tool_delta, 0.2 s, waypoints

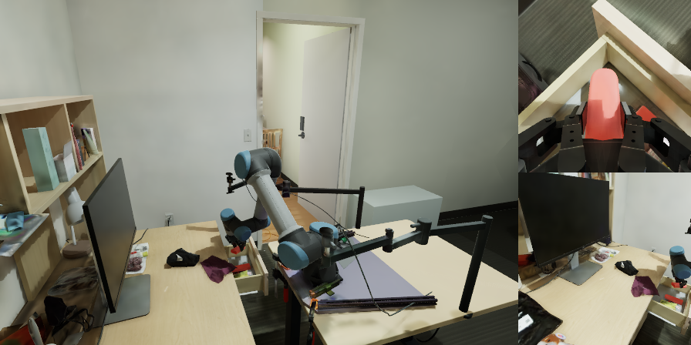R -122 915 1465, 16 92 37, 86 6 -51, 37. Camera 813, 0 30 95, 100 0 0

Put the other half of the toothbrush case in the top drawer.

R470513570492486519463
